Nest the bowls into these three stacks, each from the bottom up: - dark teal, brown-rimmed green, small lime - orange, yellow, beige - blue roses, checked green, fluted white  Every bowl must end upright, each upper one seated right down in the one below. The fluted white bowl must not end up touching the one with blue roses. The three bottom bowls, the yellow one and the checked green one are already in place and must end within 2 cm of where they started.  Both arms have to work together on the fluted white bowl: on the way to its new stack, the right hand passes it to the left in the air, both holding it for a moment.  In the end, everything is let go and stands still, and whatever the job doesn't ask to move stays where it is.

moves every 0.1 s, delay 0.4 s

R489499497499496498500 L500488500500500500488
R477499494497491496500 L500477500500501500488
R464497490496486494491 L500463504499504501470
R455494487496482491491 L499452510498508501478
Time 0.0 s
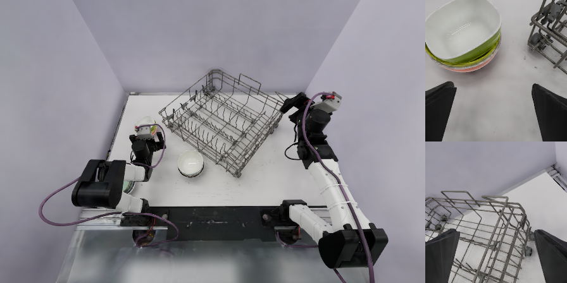C559 R589630377527508596586543472086 L426691378489522597599497512086

R461490487497484492493 L499460511496509501485
R460487487498483491494 L500476509491514502488
R459487486497483491494 L503490507487518503489
R461489487498484491495 L504495506487518503492
R459490485497483491493 L506491509489521503490
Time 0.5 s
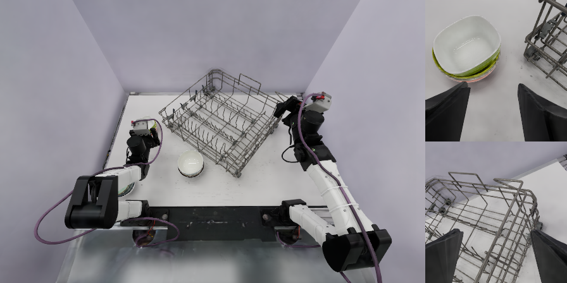C559 R577633375514513598591537482078 L425677380491519598600497509053

R459492485497482491494 L508494510489523504490
R463491486497484492495 L506497509489521504493
R461493486497483491493 L506498509490522504500
R459496487497482490493 L506499508490523504500
R462498488497483491495 L505499508492521504500
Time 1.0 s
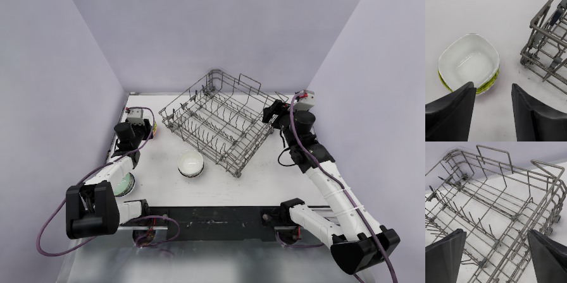C559 R563632371498518598596529497068 L424673383505530595600500495037

R460499487497482491492 L505501508492522504500
R460499485497482491493 L506503507492523504500
R462497486497484492495 L505503507493521504500
R460498485497483491492 L504505507493521504500
R460499485497482491492 L504507506493522504500
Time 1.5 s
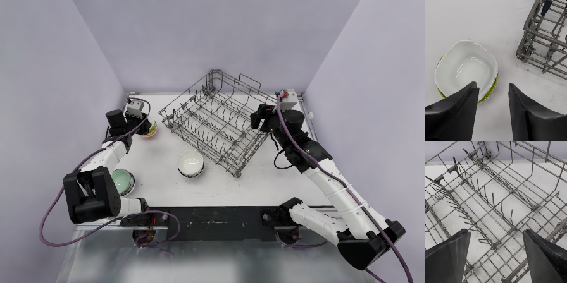C559 R548632366479524595597521516059 L424673387523543588596503473033

R463500486498484492494 L504506505493520503500
R462502484497483492492 L503506504494518502500
R460503483497482491492 L504506500495516502500
R463500484498483492494 L505503500497513501500
R461502483498482492491 L504500499498510500500
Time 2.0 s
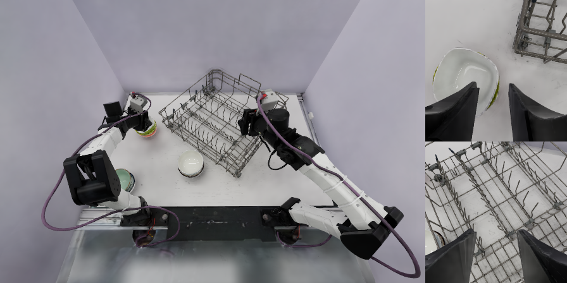C559 R532633361463532587593513534047 L424676392538553576588505453033

R461505482498482492492 L504497498500507499500
R464504483498483493494 L503495499501505498500
R462506482498482493500 L503494500501504498500
R462508481498482493500 L502493501501503497500
R463506481499482493500 L502494501501502498500
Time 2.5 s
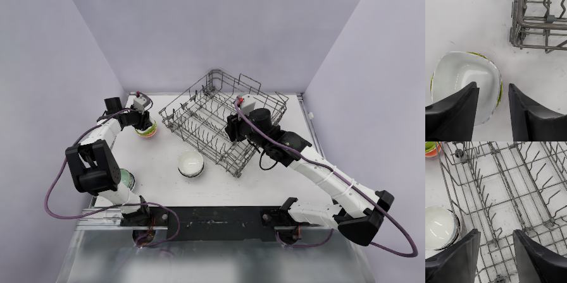C559 R517637356451542576585506552034 L424680393545559567581505441033

R461509479499481493500 L501496501
R462511479499481493500
R463511479499482494500
R463514478499482494500
R463516477499482494500
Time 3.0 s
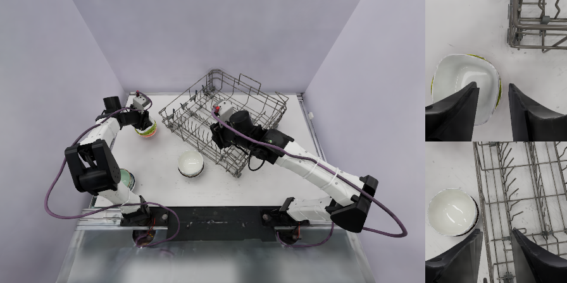C559 R502644349440552562572501569032 L424678393548558566579504439033

R463517477499482494500
R464519476500482494500
R466521476500482494500
R467522476500483495500
R474513482501487498500
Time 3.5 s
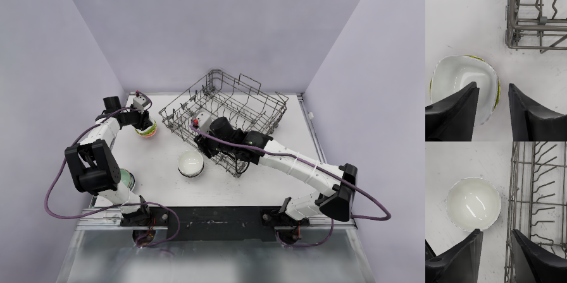C559 R488653341435560547557498582032 L425678393549558566579504438033

R475512484502488499500
R476509486502489501500
R476511486502489501500
R478513486502490500500
R481512488502491500500
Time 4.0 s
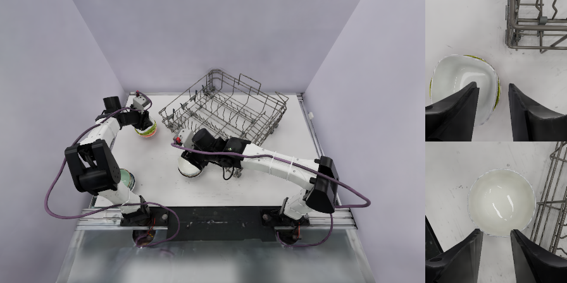C559 R480665333435568534542495590032 L425678393549558566579504438033

R484509490502492501500
R487508491501493501500
R489508492501494501500
R490510492501494501500
R491511491500495500500
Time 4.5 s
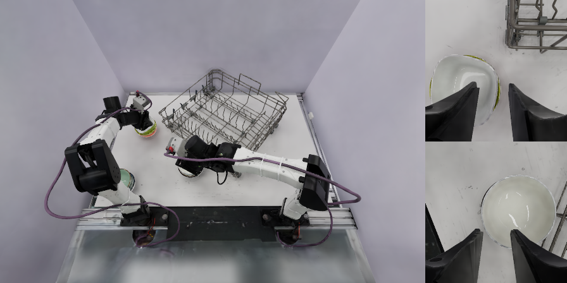C559 R474670329434570529535494594032 L425678393549558566579504438033

R491511491500495500500
R491509492500495500500
R492507493501495501500
R494505494501496501500
R494503494500496501500
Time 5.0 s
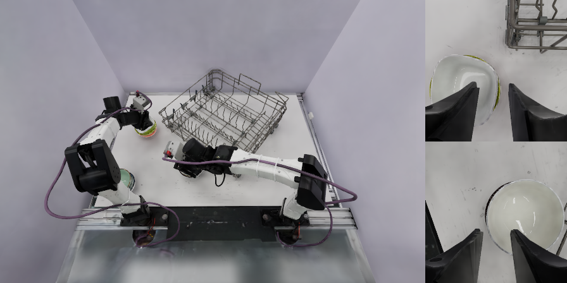C559 R472673327434570527531493595032 L425678393549558566579504438033

R494502495500497501500
R494501495500497501500
R494501495500497501500
R495501496500497501500
R496500497
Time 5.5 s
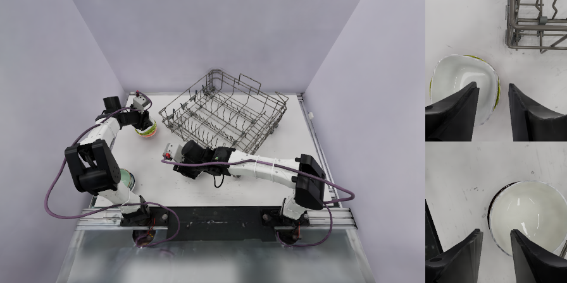C559 R471674326434570526530493595032 L425678393549558566579504438033

R498500499
hold
hold
hold
hold
hold
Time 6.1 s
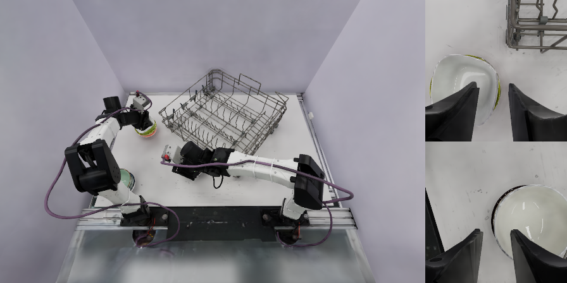C559 R470674325432569524528493596032 L425678393549558566579504438033

R499510500501500500500 L502510500500501500500
R498517499502500500500 L503519500
R498518499 L503520499
R497516501 L504525497
R496511504503501501500 L504523497
R497506506503502502500 L504518497
R498507505503502501500 L504517497
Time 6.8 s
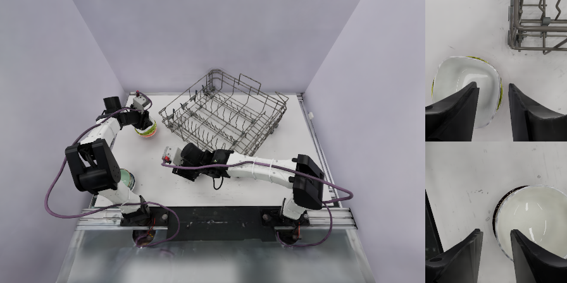C559 R470678324432570524527493596032 L424680393548557566579505438033

R499507505503502501500 L504516497
R499507505 L504516497
R500506505 L504515496
R500506506 L504512495
R500506506 L505509495
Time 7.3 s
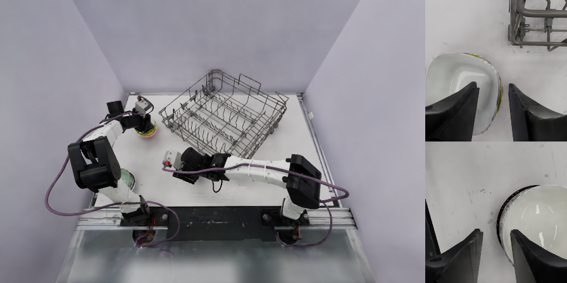C559 R469683324432569523526493596032 L424685394548557566579505438033

R501508506 L505507495
R502506506 L505508494
R501503506 L505508494
R501500506 L504507495
R501499506 L503503497
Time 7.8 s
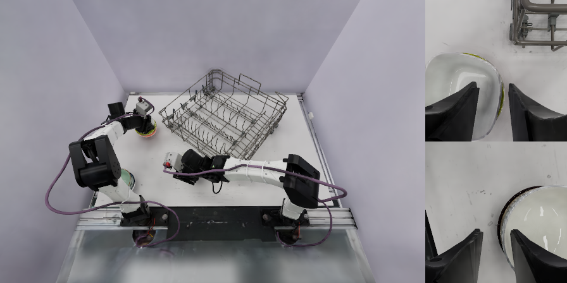C559 R469686324431569524525492596032 L424687394548557567579505439033

R501499506
R502500506
R502500505
R501500504
R501500503
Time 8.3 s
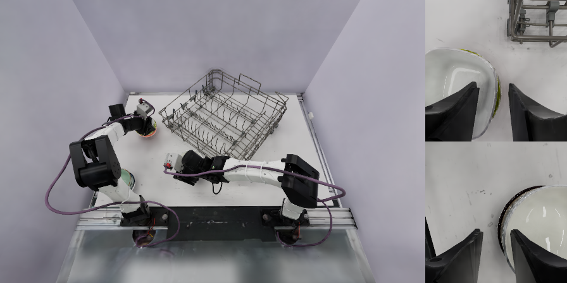C559 R469686324431568524526492596032 L425689393549558566579504438033

R501500502
hold
hold
hold
R501500502499500500494 L501499500500501501468
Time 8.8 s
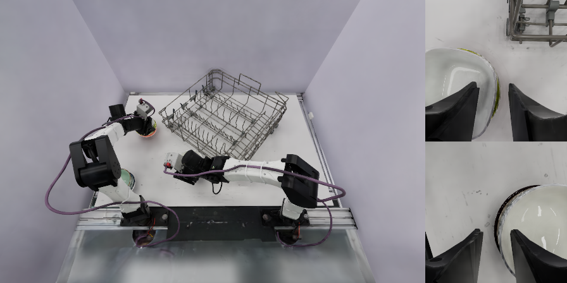C559 R469686325432568526527490596032 L425689392549558565579503438033

R501500503499500500494 L501499500500501501468
R501500502499499500487 L501499500500501501480
R500500501499499500491
R500500501499499500494
hold
hold
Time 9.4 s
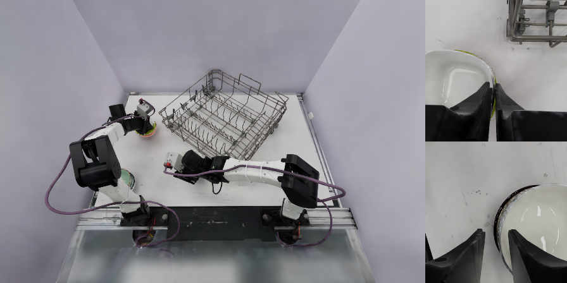C559 R469686325432568526527490596024 L425689393549558566578504438003

hold
R500499500499500500482
R499499499499499500482
R499499499500499500490
hold
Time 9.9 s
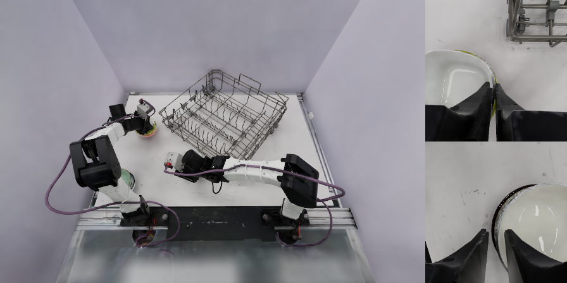C559 R469687326432569527527490596018 L425689393549558565578505438003

hold
hold
L499490504502500500498
L498481508503500500498
L498475508504500500498
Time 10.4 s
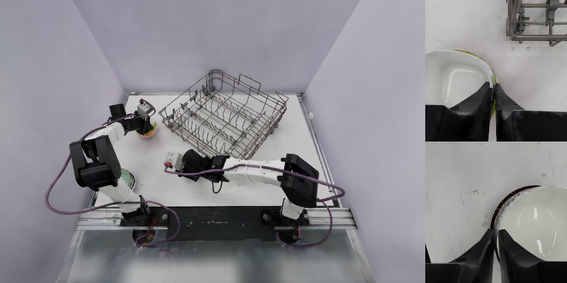C559 R469687326432568526527490596004 L425689393549558565578505438003

L498469508505500500498
R496489500500500502497 L499470504504500500498
R493480502501500503497 L500469500502500500498
R493475502501500503497 L500472500503500500498
R494473502501501504497 L499477502504500500498
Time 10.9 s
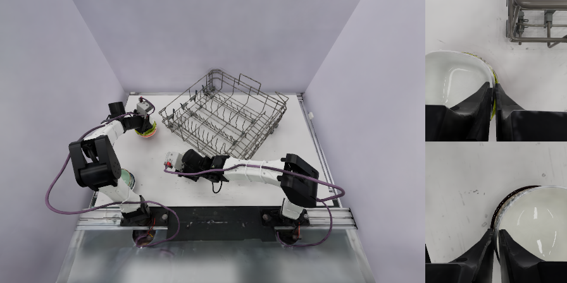C559 R469687326432569526527490596004 L425687393549559564578504438003

R495475503502501504497 L499483503505500501498
R496478503502501504497 L499486504505500501498
R497476503502501504497 L498485506506500501498
R497474504503501504497 L498485506506500501498
R498472504503502504497 L498486506506500501498
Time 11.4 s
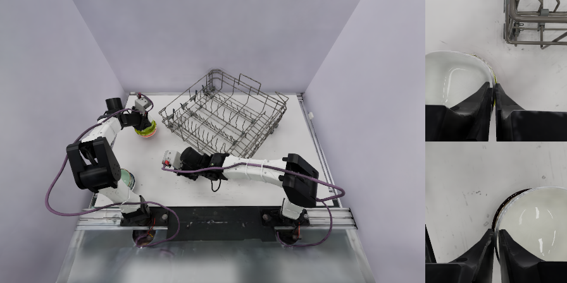C559 R469684325433570524525491596004 L425682392549561562578501437003

R498472504503502504497 L498488506506500501498
R498474504503502505497 L498491506505500500498
R497476504504502506497 L498495505503500500498
R496477505504502506497 L499498504
R495476505504502507497
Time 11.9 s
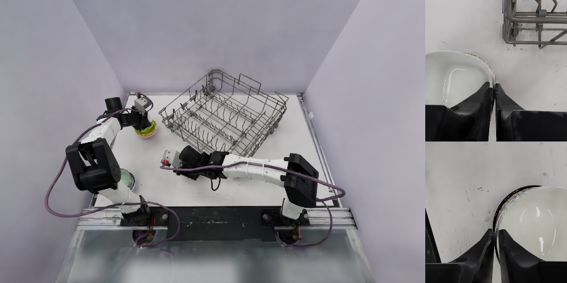C559 R469682325435572523525492597004 L425681392549560563578502438003

R495476505504502507497
R494476505504502507497 L501503499
R494476505504502507497 L501503499
R494477505504501507497 L501503499
R495482504503501506497 L501503499
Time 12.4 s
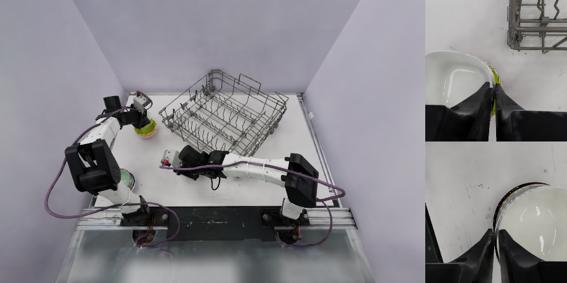C559 R470682324436573522525492597004 L425678393548558566578506438003

R496490504503501504497 L501503499
R497499503 L501503499
R499504502 L501503499
R500506502 L501503499
R501506500 L501503499
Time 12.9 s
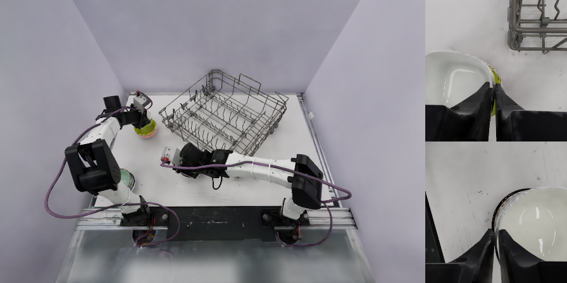C559 R469675325431568525526491596004 L425678393548558566578506438003

R501506500 L501503499
R501507499 L500503499
R502507499 L500503499
R502506499 L500503499
R502507499 L500503499
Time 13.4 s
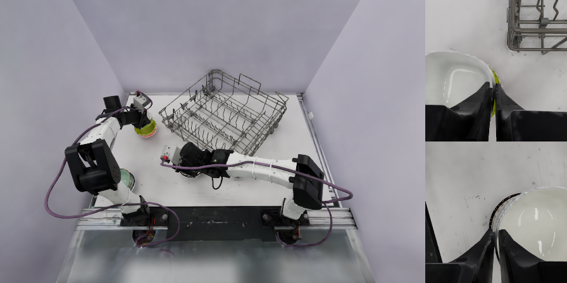C559 R468674326430567526527490596004 L425678393549557566578505438003

R502507499 L500503499
R502506499 L500502499
R502506499
R502506499
R501506499
R501504500
R500503500
hold
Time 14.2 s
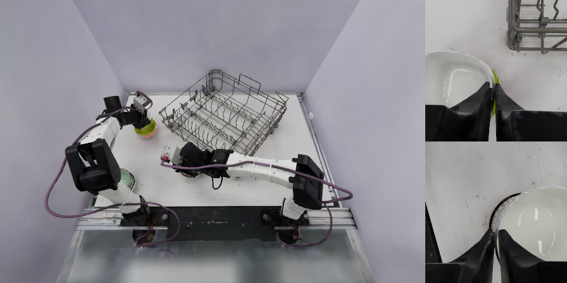C559 R469675326431567526527490596004 L425678393549558566578505437003

hold
hold
hold
hold
hold
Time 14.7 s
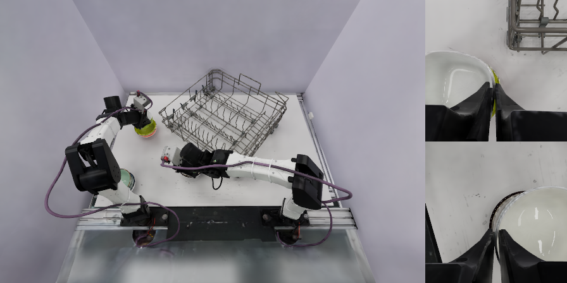C559 R469676326431568526527490596004 L425678393549558566578505437003

R500487498 L500489495
R501474497 L500476491
R503462491500501500497 L500472478500502502499
R505451487500502501497 L500467467502504504499
R506456485 L499469467504504504499
R512456477500503501497 L500478461504505505499
R516452473500504501497 L503494455501506505499
R518446470500505502497 L505505447498507505499
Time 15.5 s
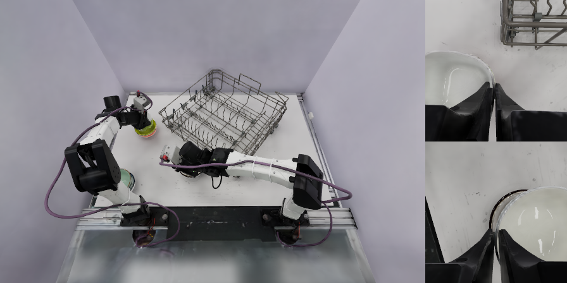C559 R469673326432569526527490596004 L426677390550560563578502437003

R515451478501504503497 L503504460498505504499
R519452480501505503497 L506503462500506504499
R523455480501506502497 L510505462500506504499
R526453475501507501497 L513511454500507505499
R521458479501505502497 L510507465500505504499
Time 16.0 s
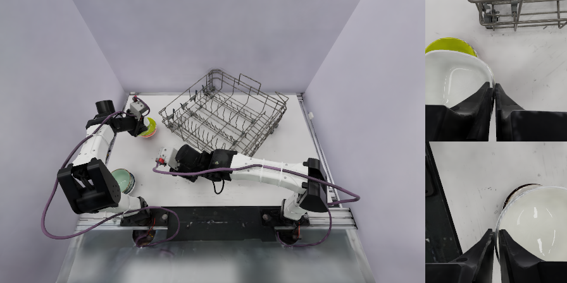C559 R470661316433570526529491595004 L426671374550561561574507433003

R524455480501506503497 L513508468501506504499
R529456483500508502497 L516513468500506505499
R534455480501509501497 L521520461499506505499
R529461483501507502497 L516514470500505505499
R534462485501507502497 L515514474501504506499
